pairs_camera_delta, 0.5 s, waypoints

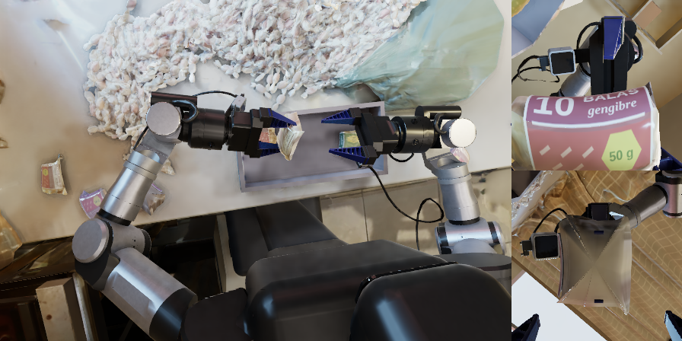R 169 -80 713, -100 5 -4, 6 82 -57, 88. L 82 -78 711, 97 2 23, 20 -60 -78, 70. Camera 914, 9 12 -99

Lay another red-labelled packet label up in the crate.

R: position x=+130 y=+12 z=+47 rotation rx=+17.7 ry=+20.7 rz=-12.2 grip=+5 | L: position x=-11 y=+25 z=+24 rotation rx=+8.5 ry=-29.6 rz=+8.2 grip=-41
